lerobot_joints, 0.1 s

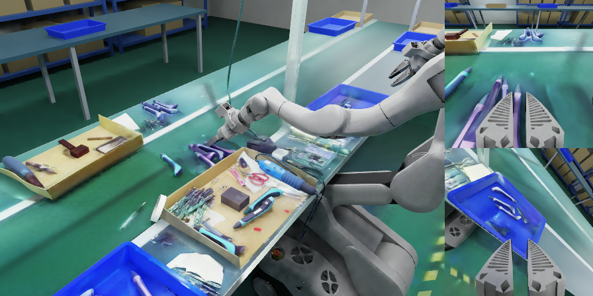R joints -141 -30 68 -154 -13 -54 73, 286 -522 195, 56 -14 -82, 49 -74 46, 40. L joints 42 14 29 -57 -43 47 19, 793 185 7, 69 -3 -73, -4 -100 1, 32. Camera -33 1182 792, 52 -67 -53, -79 -61 0
{"right_j1.pos": -141.4, "right_j2.pos": -30.4, "right_j3.pos": 68.5, "right_j4.pos": -153.7, "right_j5.pos": -13.3, "right_j6.pos": -54.0, "right_j7.pos": 72.6, "right_grip.pos": 34, "left_j1.pos": 41.7, "left_j2.pos": 14.3, "left_j3.pos": 28.6, "left_j4.pos": -57.3, "left_j5.pos": -43.2, "left_j6.pos": 47.3, "left_j7.pos": 19.2, "left_grip.pos": 27}

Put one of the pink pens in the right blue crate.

{"right_j1.pos": -141.4, "right_j2.pos": -30.4, "right_j3.pos": 68.5, "right_j4.pos": -153.7, "right_j5.pos": -13.3, "right_j6.pos": -54.0, "right_j7.pos": 72.6, "right_grip.pos": 35, "left_j1.pos": 41.4, "left_j2.pos": 13.9, "left_j3.pos": 28.8, "left_j4.pos": -56.7, "left_j5.pos": -43.0, "left_j6.pos": 47.5, "left_j7.pos": 19.4, "left_grip.pos": 0}
